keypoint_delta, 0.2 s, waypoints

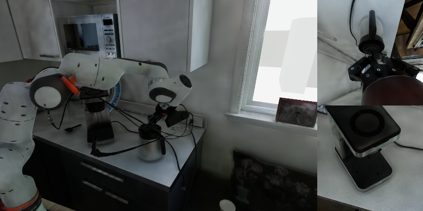R -41 461 903, -43 78 45, -72 0 -70, 28. Camera 696, -1 37 93, 100 2 0

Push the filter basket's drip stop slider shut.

R467505513493493506499493513
